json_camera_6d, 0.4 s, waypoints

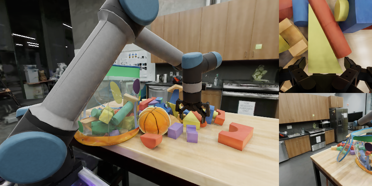R 247 126 635, 16 91 39, 84 9 -54, 85. Camera 284, -2 -98 -19
{"arm": {"position": [0.247, 0.126, 0.635], "rotation": [0.524, -0.410, 0.747, 0.837, 0.088, -0.539], "gripper": 0.085}}

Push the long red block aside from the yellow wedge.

{"arm": {"position": [0.247, 0.127, 0.636], "rotation": [0.523, -0.409, 0.748, 0.838, 0.088, -0.538], "gripper": 0.081}}
